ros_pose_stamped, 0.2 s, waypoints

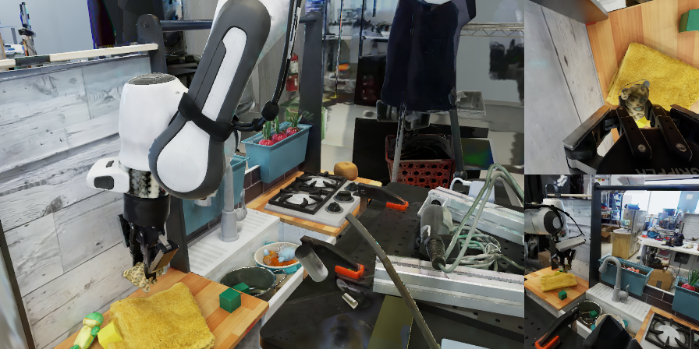R 612 255 209, 16 2 -99, -98 13 -16, 31. Camera 80 676 646, 52 -77 -37, -83 -56 0
pose: {position: {x: 0.6115, y: 0.2546, z: 0.2090}, orientation: {x: -0.657, y: 0.750, z: -0.046, w: 0.066}}
gripper: {position: 0.0308}

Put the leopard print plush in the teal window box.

pose: {position: {x: 0.6017, y: 0.2508, z: 0.2155}, orientation: {x: -0.658, y: 0.750, z: -0.045, w: 0.052}}
gripper: {position: 0.0003}
